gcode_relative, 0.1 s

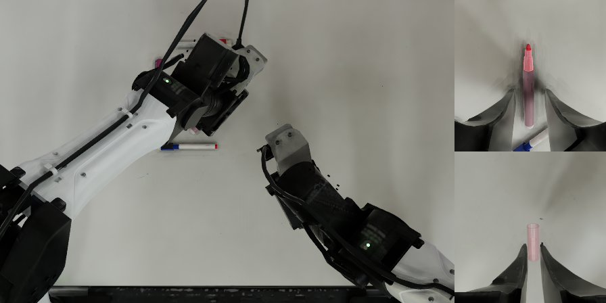R 213 -100 59, 49 30 -82, 54 -84 1, 12. L 362 35 21, 30 -30 -91, -70 -71 0, 29. Camera 151 5 752, 19 0 -98, 0 -100 0

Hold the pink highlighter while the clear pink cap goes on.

T1 G91 G1 X7.9 Y-1.4 Z1.1 A-1.2 B-2.7 C3.1 S0.0
T2 G91 G1 X0.3 Y-0.4 Z1.1 A0.0 B0.0 C0.0 S29.7
